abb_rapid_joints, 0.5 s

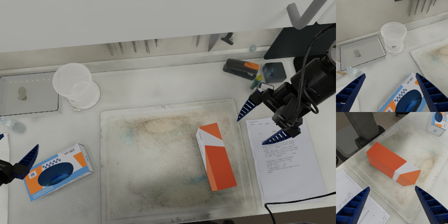R joints -53 -71 47 -80 60 -89 -28, 318 -227 202, -32 57 -76, 74 65 17, 91. L joints 12 30 48 -116 -102 -80 -45, 339 421 215, 74 -31 -59, -37 -93 1, 102. Camera 168 30 869, 32 -3 -95, -10 -99 0
T_ROB_R: MoveAbsJ [-52.7,-71.1,46.8,-80.4,60.2,-89.4,-28.0], vmax, fine, tool0;
T_ROB_R: g_MoveTo 91.0;
T_ROB_L: MoveAbsJ [12.1,29.7,48.2,-115.7,-102.5,-80.1,-45.4], vmax, fine, tool0;
T_ROB_L: g_MoveTo 102.2;

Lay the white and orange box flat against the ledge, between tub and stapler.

T_ROB_R: MoveAbsJ [-74.6,-63.4,71.9,-77.4,59.1,-89.4,-38.1], vmax, fine, tool0;
T_ROB_R: g_MoveTo 90.3;
